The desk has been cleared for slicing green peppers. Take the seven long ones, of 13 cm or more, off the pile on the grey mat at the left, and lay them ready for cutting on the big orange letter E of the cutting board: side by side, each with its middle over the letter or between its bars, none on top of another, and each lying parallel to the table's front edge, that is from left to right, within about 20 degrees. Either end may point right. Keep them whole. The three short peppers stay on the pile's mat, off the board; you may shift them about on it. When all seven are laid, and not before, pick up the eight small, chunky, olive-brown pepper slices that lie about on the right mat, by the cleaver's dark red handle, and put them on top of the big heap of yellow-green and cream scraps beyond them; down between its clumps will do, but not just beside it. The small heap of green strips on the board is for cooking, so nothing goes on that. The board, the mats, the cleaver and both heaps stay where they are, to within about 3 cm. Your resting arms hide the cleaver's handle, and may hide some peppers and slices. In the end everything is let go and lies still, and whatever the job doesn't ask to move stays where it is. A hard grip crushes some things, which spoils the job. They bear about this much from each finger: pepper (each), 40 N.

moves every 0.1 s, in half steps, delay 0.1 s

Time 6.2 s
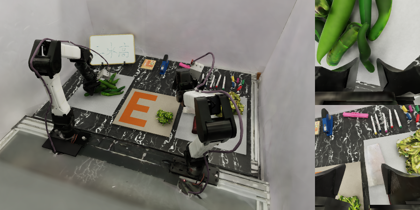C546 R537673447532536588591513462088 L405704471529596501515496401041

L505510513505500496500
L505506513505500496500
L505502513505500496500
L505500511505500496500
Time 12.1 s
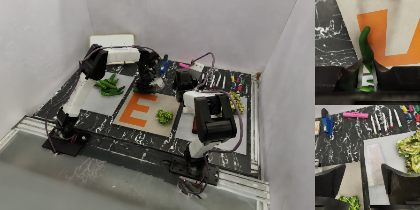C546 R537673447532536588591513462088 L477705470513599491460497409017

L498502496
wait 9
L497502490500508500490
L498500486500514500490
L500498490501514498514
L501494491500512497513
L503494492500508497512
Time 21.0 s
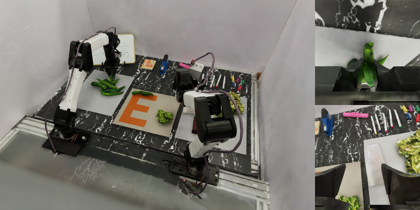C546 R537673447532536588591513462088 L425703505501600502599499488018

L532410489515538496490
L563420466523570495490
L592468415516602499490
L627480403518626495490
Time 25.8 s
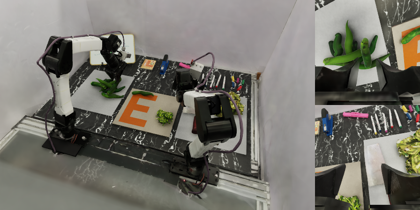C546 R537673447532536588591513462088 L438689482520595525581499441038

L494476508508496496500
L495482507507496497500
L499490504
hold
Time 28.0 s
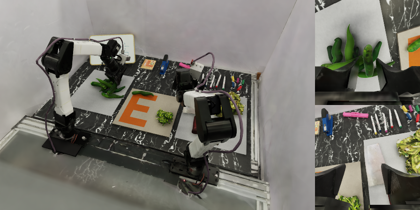C546 R537673447532536588591513462088 L437696484521593531582500443038

L501520498493500503500
L501518498
L502514501
L502506501
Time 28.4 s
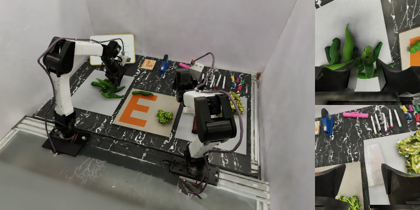C546 R537673447532536588591513462088 L437698484520594529582499443038

hold
L502492504
L502492504
L502496501
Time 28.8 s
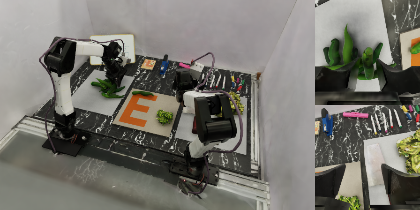C546 R537673447532536588591513462088 L437699484520594528583499444038

hold
hold
hold
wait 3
L498500499500500500462
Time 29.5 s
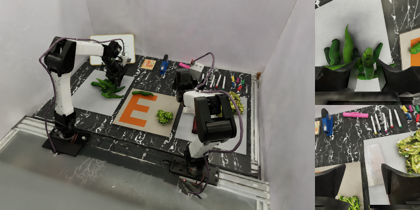C546 R537673447532536588591513462088 L437698484520594528583499444038

L500500500500500500462
L500500500500500500475
L500500500500502500484
L500498500500502500484
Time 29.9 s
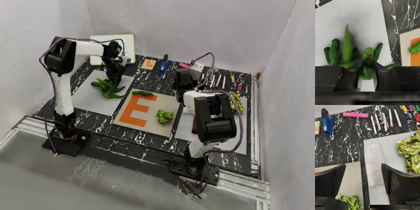C546 R537673447532536588591513462088 L437698484520594528583499444017

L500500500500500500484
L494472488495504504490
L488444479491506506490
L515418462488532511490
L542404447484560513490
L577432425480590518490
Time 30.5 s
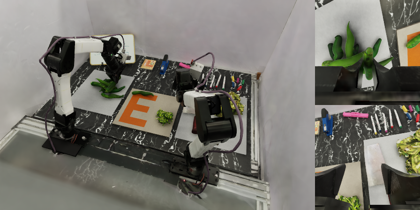C546 R537673447532536588591513462088 L437691484519595525580500440018

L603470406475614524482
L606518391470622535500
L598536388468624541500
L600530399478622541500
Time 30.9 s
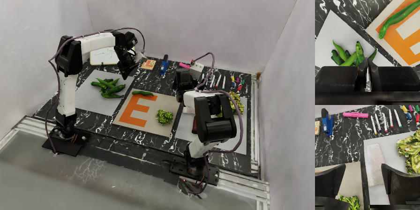C546 R537673447532536588591513462088 L456684474518598510541502409000

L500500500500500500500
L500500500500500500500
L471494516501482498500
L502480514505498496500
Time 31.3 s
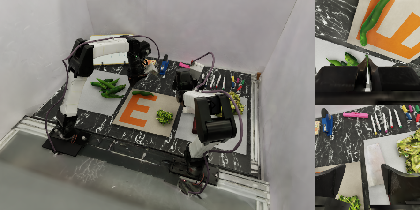C546 R537673447532536588591513462088 L463688468511599500520498402000

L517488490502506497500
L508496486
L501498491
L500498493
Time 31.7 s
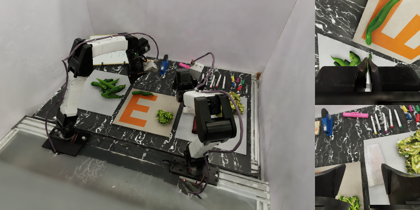C546 R537673447532536588591513462088 L464686470512599503520500402000

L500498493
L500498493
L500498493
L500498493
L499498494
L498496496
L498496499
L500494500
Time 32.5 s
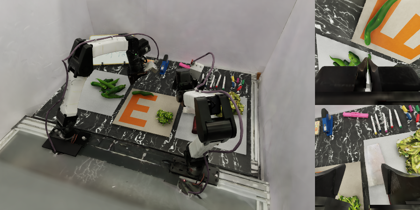C546 R537673447532536588591513462088 L464687469512599502520500402000

L500494500
L488494504501488498514
L474494509501478496508
L435496515502454494518
L404496528503436492509
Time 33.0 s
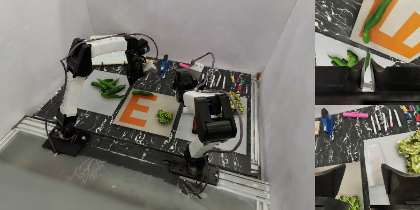C546 R537673447532536588591513462088 L461686467511599501525498403010

L382500539506424492529
L379500547509420491521
L405520541507436493515
L429538535508450496500
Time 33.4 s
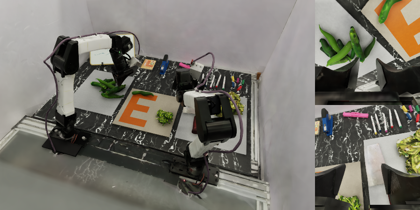C546 R537673447532536588591513462088 L442686470512599505554498416038

L460546526506470499500
L478546517502482501500
L492528519504490501500
L495516521506492502500
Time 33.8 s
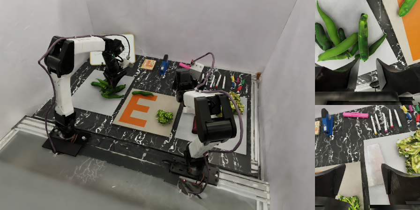C546 R537673447532536588591513462088 L435691470512599506566497425038

L496512519504492501500
L495510518503492502500
L493510517503492502500
L493508517503494502500
